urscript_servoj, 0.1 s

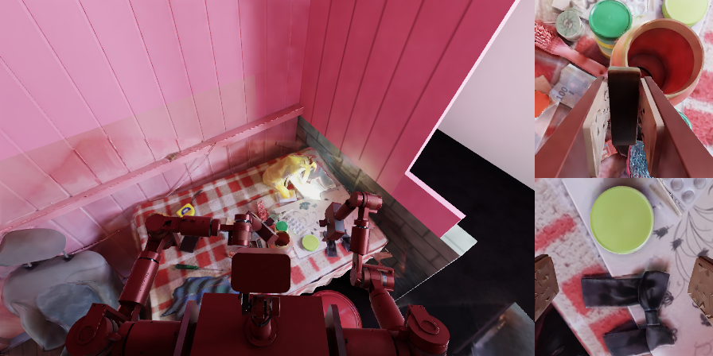R joints 159 -89 -83 -66 10 123 -87, 489 -262 134, 2 24 -97, 100 -4 1, 74. L joints -9 94 3 -87 -69 70 -49, 448 -7 195, 30 -30 -91, -71 -71 0, 15. Camera -80 -17 1224, 63 2 -78, 3 -100 0
servoj([2.7703, -1.5531, -1.4433, -1.1527, 0.1782, 2.1478, -1.5195]) # right
rq_move(1) # right
servoj([-0.1639, 1.6350, 0.0541, -1.5209, -1.2074, 1.2196, -0.8631]) # left
rq_move(202) # left

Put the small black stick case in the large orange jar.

rq_move(0) # right
servoj([-0.1645, 1.6387, 0.0559, -1.5195, -1.2056, 1.2211, -0.8663]) # left
rq_move(254) # left
